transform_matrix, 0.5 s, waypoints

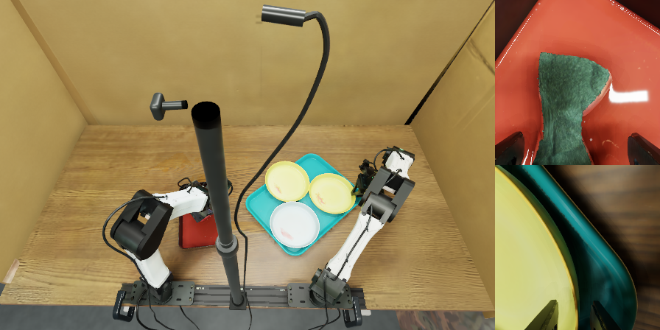R 374 -444 31, 2 39 -92, -8 -92 -39, 18. L 302 156 45, 37 30 -88, 66 -75 3, 64. Camera -163 -40 994, 57 2 -82, 2 -100 -2
right matrix: 0.997 -0.076 0.025 0.374 -0.079 -0.916 0.393 -0.444 -0.007 -0.394 -0.919 0.031; gripper: 0.018
left matrix: 0.650 0.662 0.373 0.302 0.591 -0.749 0.299 0.156 0.478 0.026 -0.878 0.045; gripper: 0.064

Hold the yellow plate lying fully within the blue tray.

right matrix: 0.996 -0.086 0.026 0.373 -0.089 -0.911 0.404 -0.440 -0.011 -0.404 -0.915 0.020; gripper: 0.016
left matrix: 0.680 0.650 0.340 0.290 0.568 -0.760 0.315 0.163 0.463 -0.021 -0.886 0.024; gripper: 0.058
